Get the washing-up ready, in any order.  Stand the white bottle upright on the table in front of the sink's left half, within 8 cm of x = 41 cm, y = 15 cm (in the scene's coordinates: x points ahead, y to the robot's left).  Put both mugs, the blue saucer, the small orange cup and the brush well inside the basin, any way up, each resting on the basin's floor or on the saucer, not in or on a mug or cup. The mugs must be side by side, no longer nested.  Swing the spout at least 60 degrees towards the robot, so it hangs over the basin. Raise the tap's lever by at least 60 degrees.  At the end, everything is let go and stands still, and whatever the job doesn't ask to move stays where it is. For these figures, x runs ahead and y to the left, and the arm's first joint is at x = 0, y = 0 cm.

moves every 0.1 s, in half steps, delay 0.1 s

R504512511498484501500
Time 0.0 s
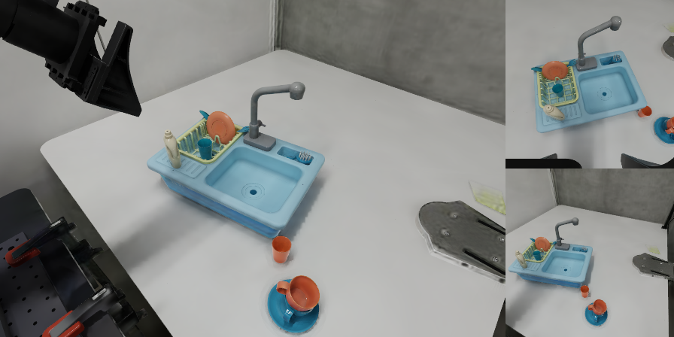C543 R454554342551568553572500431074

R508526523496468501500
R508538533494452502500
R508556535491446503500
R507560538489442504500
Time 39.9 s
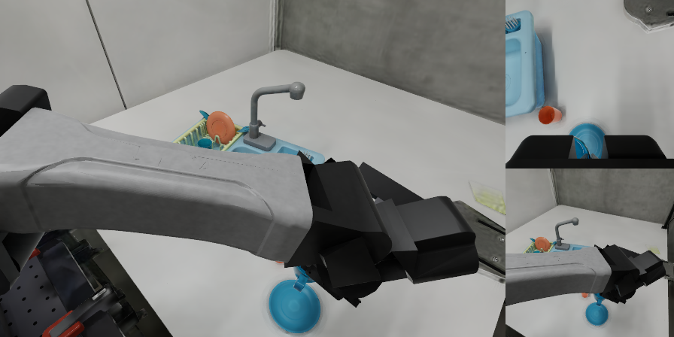C543 R530601300528579555576517437002

R507472495500502494498
R503492497
R503506497
R501510497
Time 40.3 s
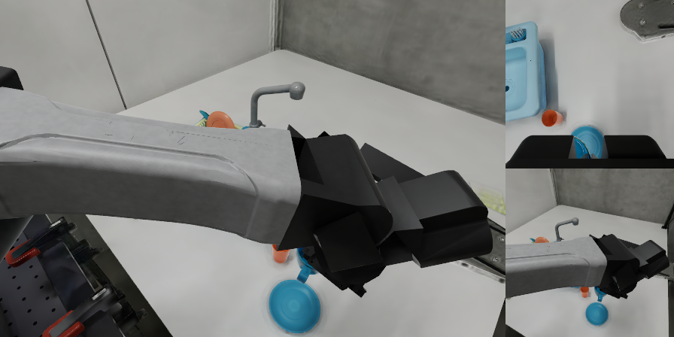C543 R530596300531578555576514437002

R501510497
R501510497
R501510497
R499510498
R499510498
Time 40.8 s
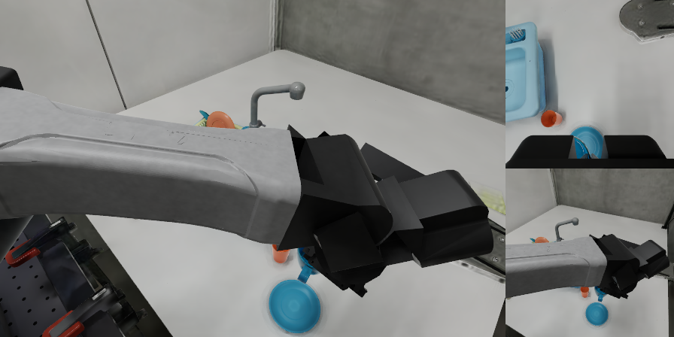C543 R531596300532577555576514436002

R499510498
R499510498
R499510498
R499508498
R497508499
R497508499
R498508501
R498508501
R484510527499492503498
R470512553499484503498
R455514576499478503498
R461502565500482500498
R464478566500480494498
R468458566500478489498
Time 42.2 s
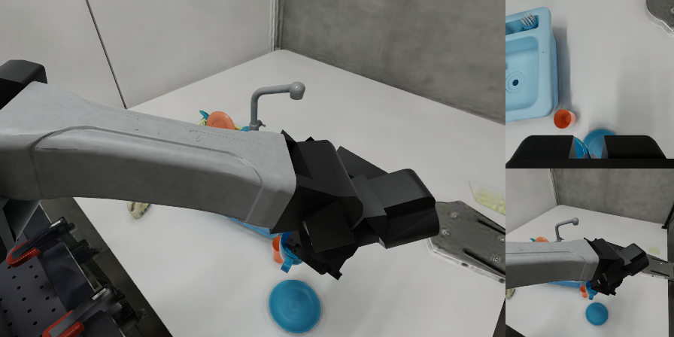C543 R525604309523579556580518442002

R464452572502476489498
R475456556502480489498
R467466563503478490498
R463472568502478493498
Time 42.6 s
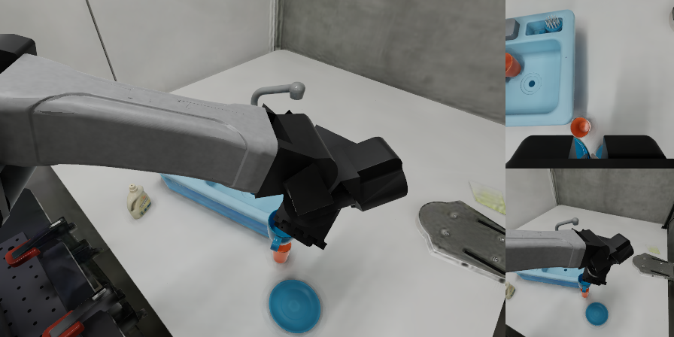C543 R520602319519579558585516450002

R455474577502474495498
R467468563504478492498
R465468563504478492498
R462468567506478492498
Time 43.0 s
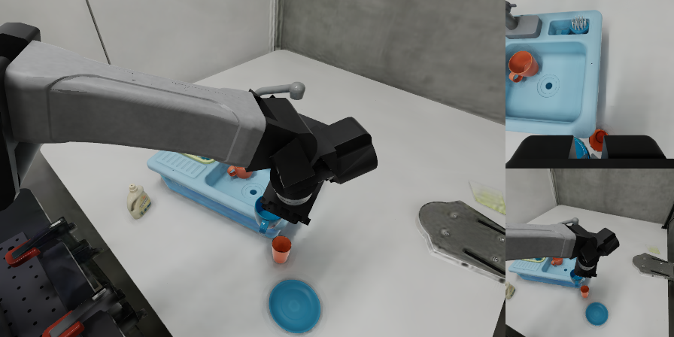C543 R515604329513580559589517458002

R459468576506476492498
R466466561506480494498
R464466566506478494498
R461468569506476494498
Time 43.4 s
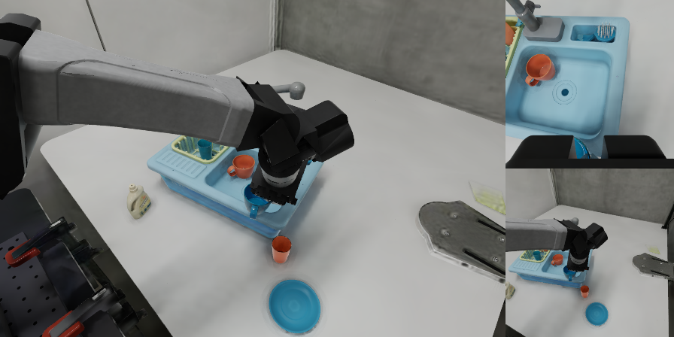C543 R510604338508580560593516466002

R457470575506474494498
R465470561506478494498
R464472566507478495498
R463474568505478496498
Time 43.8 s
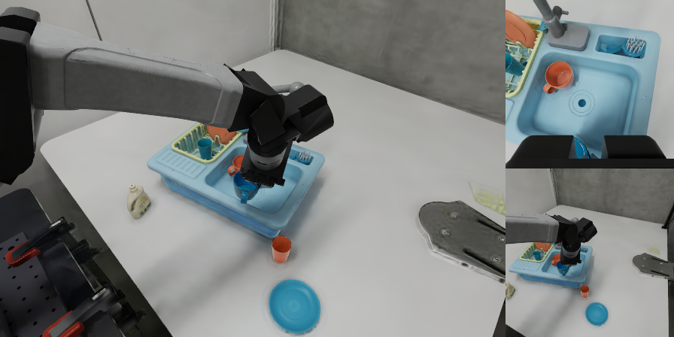C543 R505604348503579561596516475002

R462476577505474496498
R472476563507478495498
R471496568505476496498
R464520566503474501498
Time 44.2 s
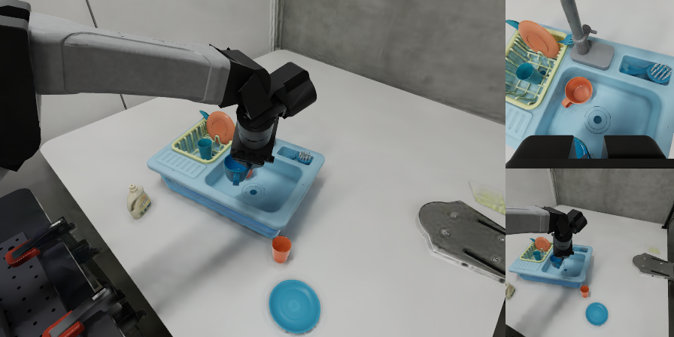C543 R499600359498578562598514486002

R463528570503472501498
R463554564503476501498
R469572551504484501498
R480572533504490501498
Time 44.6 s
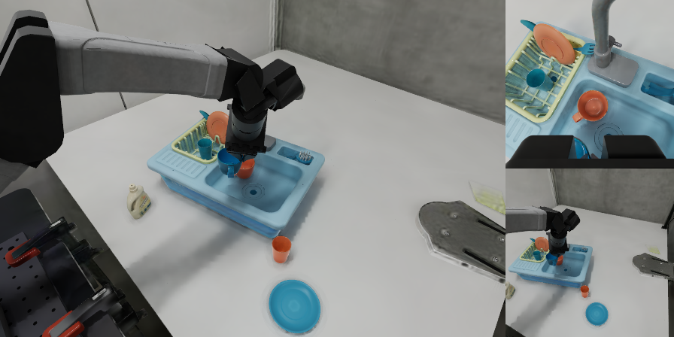C543 R495603367492578561599513495002

R476578509498494507498
R476580498497496510498
R476576498497496510498
R476568498497496510498
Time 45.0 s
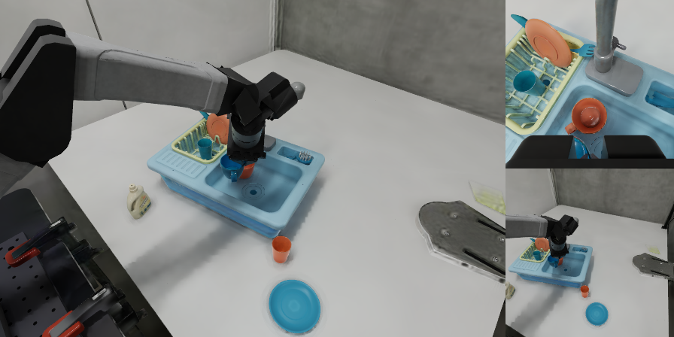C543 R496612372495577564600508498002

R477560500497496510498
R478552499497496510498
R476544498497496510498
R476542498497496510498
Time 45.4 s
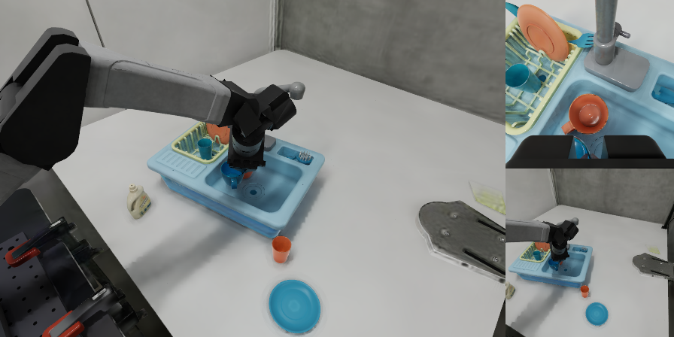C543 R496617372494577564600509498002

R476544498497496510498
R473546497497496510498
R473550495496496512498
R473544495496496512498
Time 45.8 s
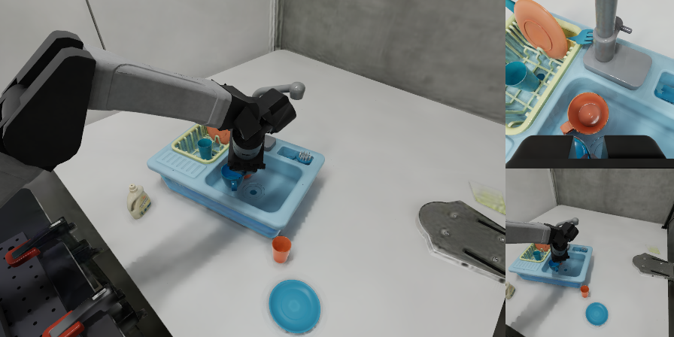C543 R496619371494577563600510498002

R475538496497496510498
R476528498499496509498
R476524498498496507498
R478524499498496507498
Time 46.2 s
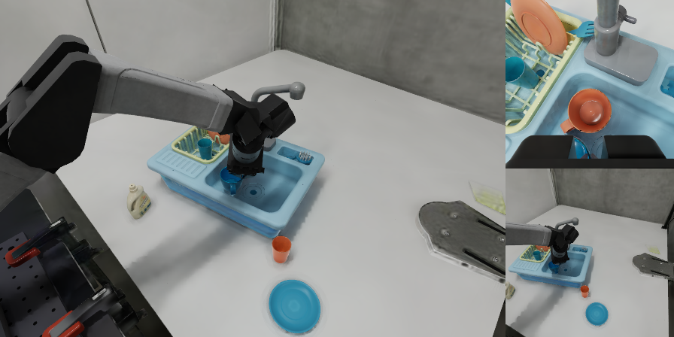C543 R495621371493578563599511498002

R478522499498496507498
R482518502500496506498
R484518502500496506498
R487514500
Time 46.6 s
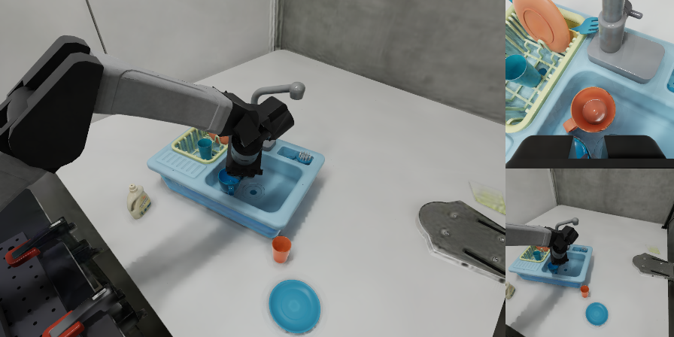C543 R493622371491578562599513499002

R493508498
hold
hold
hold
